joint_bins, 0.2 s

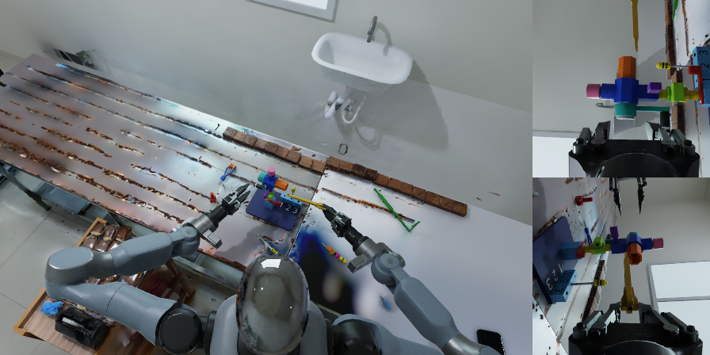R joints -101 14 49 126 -19 10 8, 465 -179 189, 76 64 -9, 13 -2 99, 24. L joints 139 17 -77 -121 9 9 -31, 522 108 193, 77 -64 2, 0 -3 -100, 49. Camera -125 12 1229, 56 2 -83, 7 -100 2

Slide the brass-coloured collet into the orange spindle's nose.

132 124 121 125 125 126 137 27 128 128 128 128 128 128 128 123
